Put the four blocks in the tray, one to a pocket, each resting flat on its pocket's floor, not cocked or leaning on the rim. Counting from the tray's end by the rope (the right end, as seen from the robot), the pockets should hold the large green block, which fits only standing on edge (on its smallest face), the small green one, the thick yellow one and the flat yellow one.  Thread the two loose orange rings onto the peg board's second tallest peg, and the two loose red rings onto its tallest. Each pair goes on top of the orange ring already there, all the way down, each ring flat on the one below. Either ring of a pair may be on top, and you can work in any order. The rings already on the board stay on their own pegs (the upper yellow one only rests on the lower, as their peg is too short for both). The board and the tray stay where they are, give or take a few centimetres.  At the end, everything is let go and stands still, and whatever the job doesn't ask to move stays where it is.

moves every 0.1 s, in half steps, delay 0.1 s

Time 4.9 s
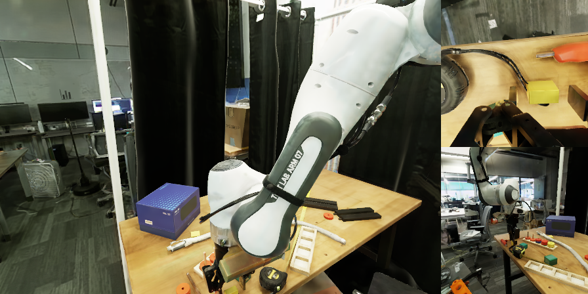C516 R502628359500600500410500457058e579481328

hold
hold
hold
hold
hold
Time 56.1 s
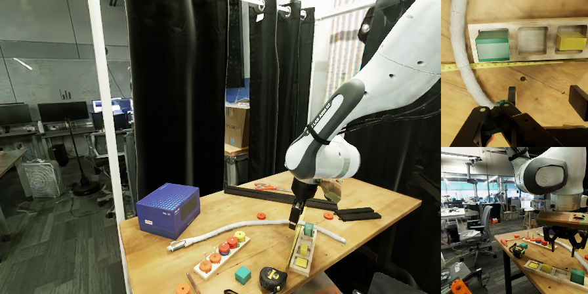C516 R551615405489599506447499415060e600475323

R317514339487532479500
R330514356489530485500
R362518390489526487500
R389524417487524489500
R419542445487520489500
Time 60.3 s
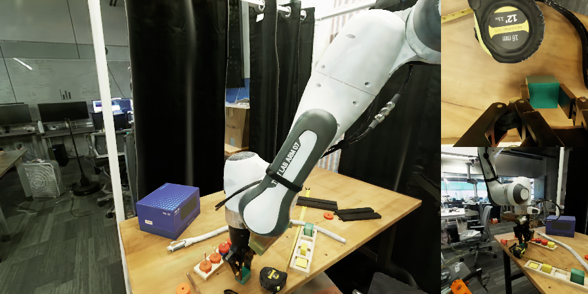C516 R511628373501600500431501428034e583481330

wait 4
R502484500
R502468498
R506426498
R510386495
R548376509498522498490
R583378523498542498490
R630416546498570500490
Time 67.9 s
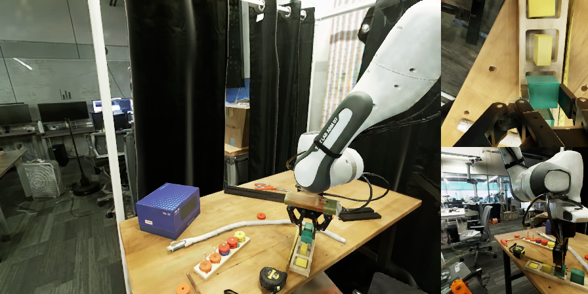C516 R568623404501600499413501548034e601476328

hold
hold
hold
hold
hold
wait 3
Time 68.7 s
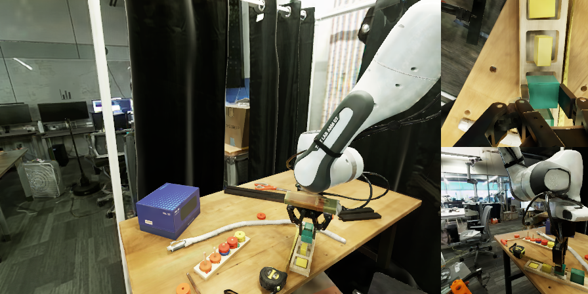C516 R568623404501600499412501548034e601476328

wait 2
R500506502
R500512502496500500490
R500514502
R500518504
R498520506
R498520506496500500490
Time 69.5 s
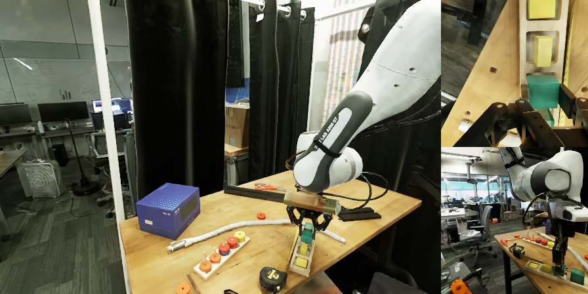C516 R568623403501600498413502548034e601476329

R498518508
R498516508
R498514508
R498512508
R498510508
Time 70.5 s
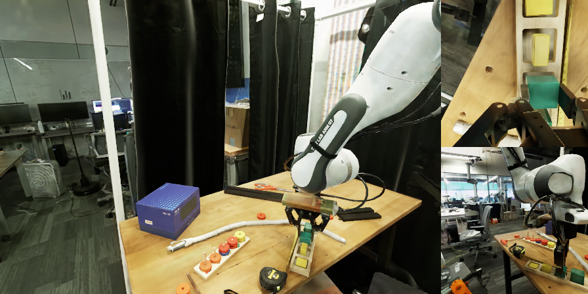C516 R567625405501600497413503548034e600477331

R498508506
R500510506
R500510504
R500512502
R502514498
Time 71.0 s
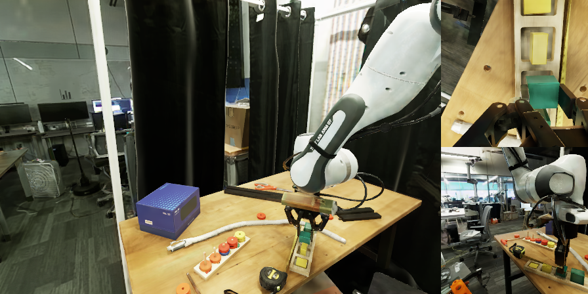C516 R567625405501600497413503549034e600477331

R502516494502500500490
R504518492504500502490
R505520490
R505520490
R505520490
R505520490
R505520490
R505520490
R505520490
R505520490
R505520490
R505520490
R505520490
R504504492
R504488492
R505484490
R507482486
R507484486
R507486484
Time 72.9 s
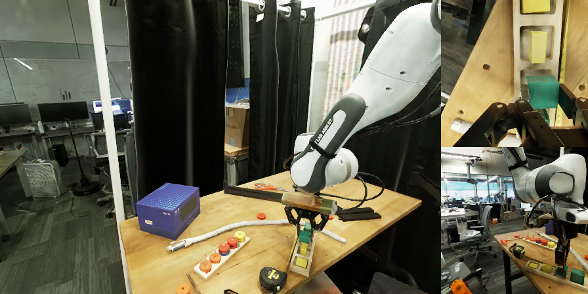C516 R567624406501600498413502549034e600477331

R507488484
R507490484
R507490484
R505490486
R505490488
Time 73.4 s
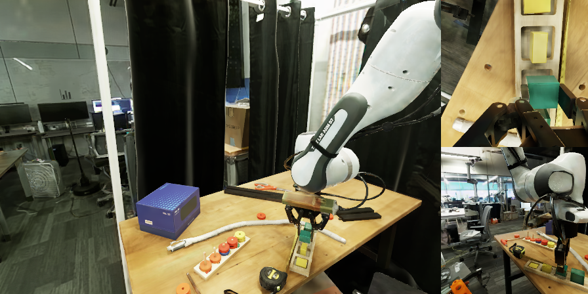C516 R567624405501600498413502549034e600477330

R502492492
R500496494
hold
hold
R498504504
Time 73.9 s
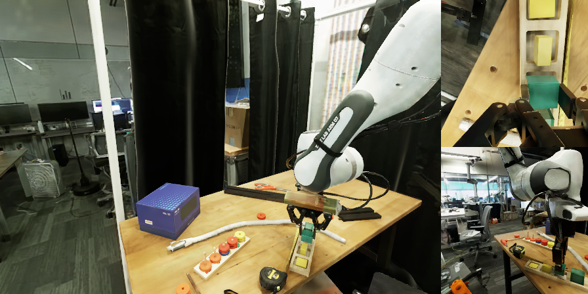C516 R568622403501600499413501549034e601476327

R498504504
R498504504
R498504504
R498504504
R498504504
R498504504
R498504504
R498504504
R498502504
R498502506
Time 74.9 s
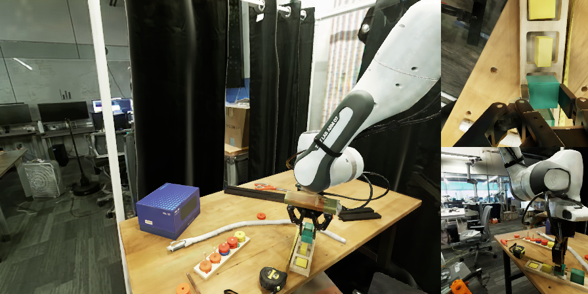C516 R568623403501600498413501549034e601476328

R498500506
R498500506
R500500504
hold
hold
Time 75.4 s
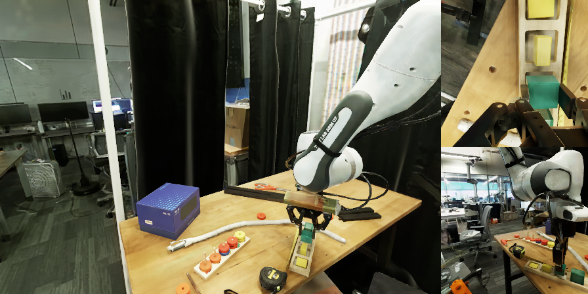C516 R567623404500600499413501549034e601476328

hold
R500504500
R502508498496500500490
R502512498
R502514500
R500514502
R500512502496500498490
R500508504
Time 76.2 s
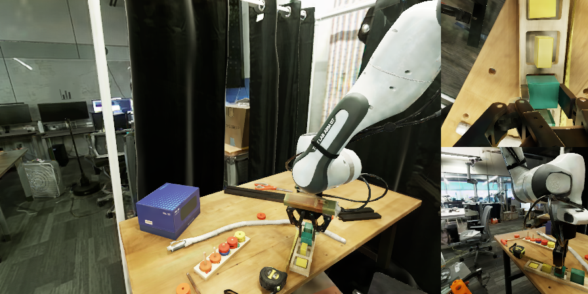C516 R568625404501600497413502549034e600477330

R500506504
R500504504
hold
R500500502
R500500502
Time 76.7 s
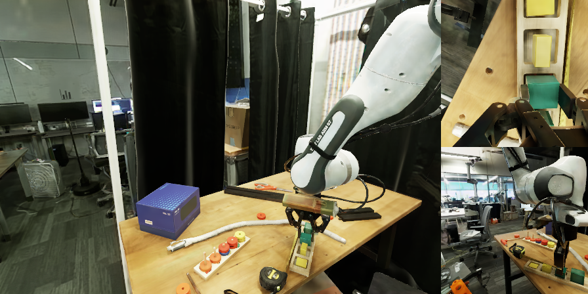C516 R567626405501600496413502549034e599477332

R500500502
R500500502
R500498504
hold
R500498502
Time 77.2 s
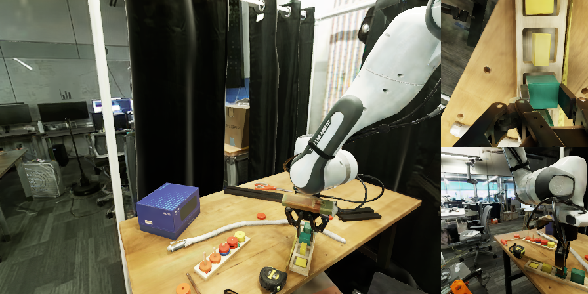C516 R567626406501600497413502549034e599478333

hold
R502500498
R502502498
R502504494500500498490
R504506492502500500490
R505508490504500500490
R505508490506500500490
R507508488
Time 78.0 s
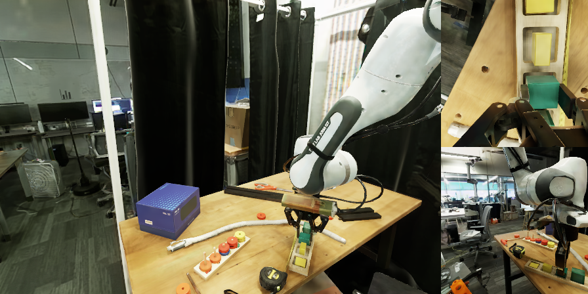C516 R567627406500600497413502549034e599478333

R507506488
R505502488
R505500490
R504500492
R504500492
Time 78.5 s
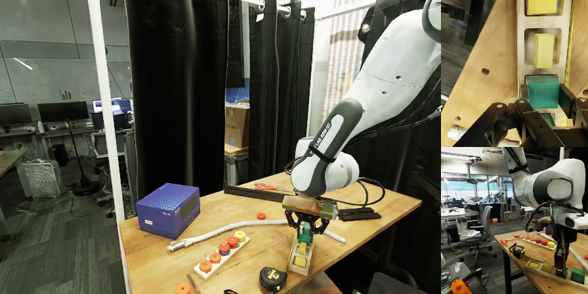C516 R567628405500600498412501548034e599478333

R504498492
R504498492
R504498492
R504498494
R502498496
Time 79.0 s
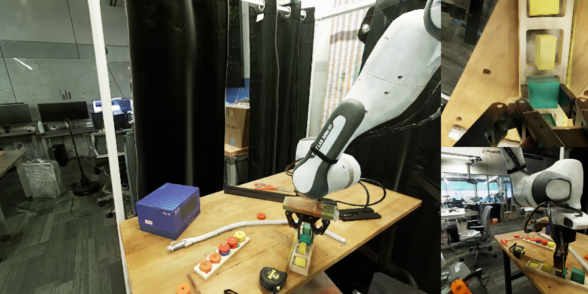C516 R567628405500600499412501548034e599478333

R502498498
hold
hold
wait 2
R500498500500500500514
R500498500500500500512
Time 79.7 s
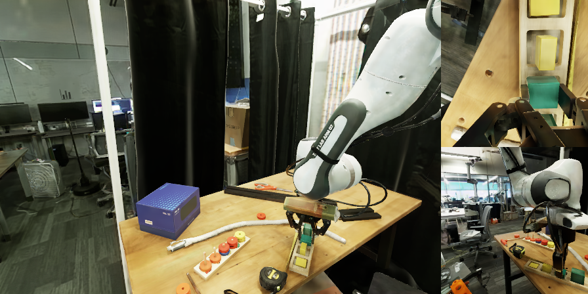C516 R567628404501600499413501549034e599477332

R500498500500500500512
R500498500500500500507
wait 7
R500486498
R500470498
R489440511500496500500
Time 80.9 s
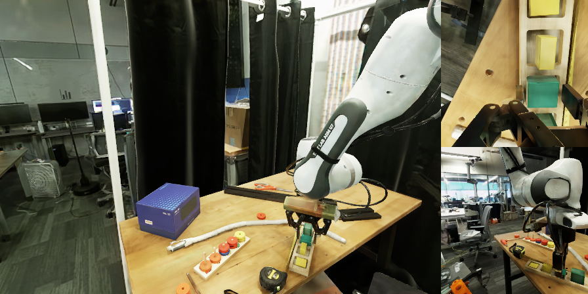C516 R568627404501600499413501549045e600477331

R479412525
R448424571500488500516
R421446610500484500516
R400478640500478500513
R389508656496476500505
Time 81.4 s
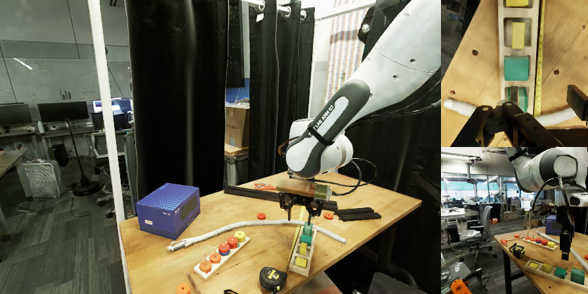C516 R560612415500600502410499544061e600477330

R391532654494476500500
R395548650492478500500
R412562629494482500500
R425572610494484500500
R443582585494488500500
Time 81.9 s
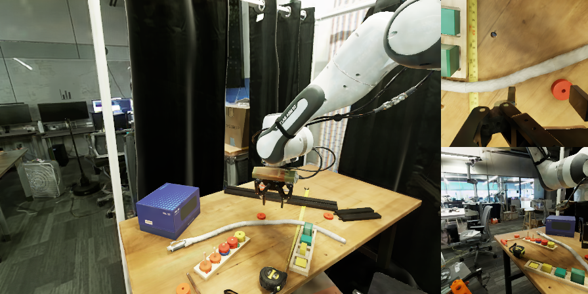C516 R544614437500600502406500535060e591485346

R454586567494490500500
R465582550496492500500
R472576538496492500500
R476566533498494502500
R478556529498494502500
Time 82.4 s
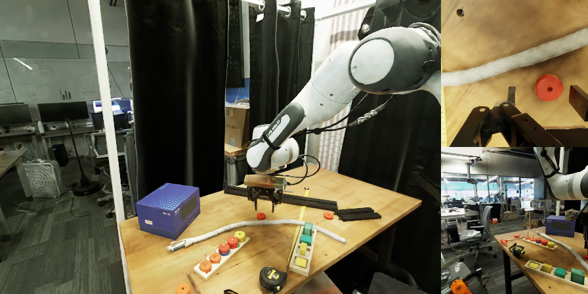C516 R540625444502600500405502533060e586493356

R483548525
R485542521500496504500
R485536519502496504500
R485530517502496504500
R485526517502496504500
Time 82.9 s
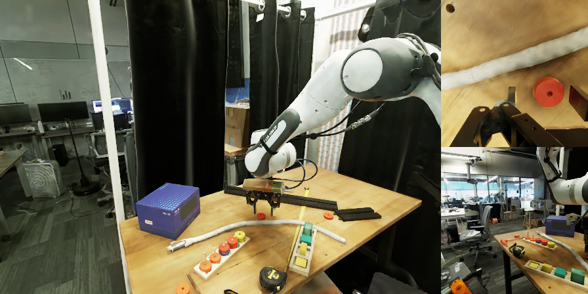C516 R539628445502600499405503532060e584496359

R487526517502496504500
R487526517502496504500
R487526517502496504500
R487524513
R489518509
R494510506
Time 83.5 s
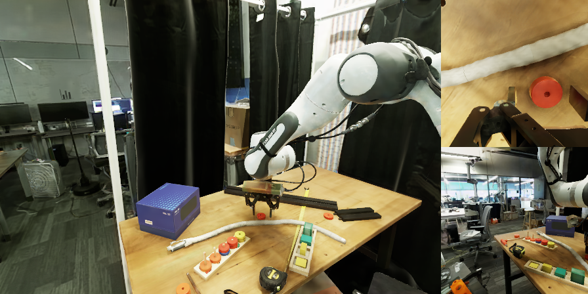C516 R538631447501600500405501531060e584498360

R496500502
R498496500
R500494498
R502494496
R502496494
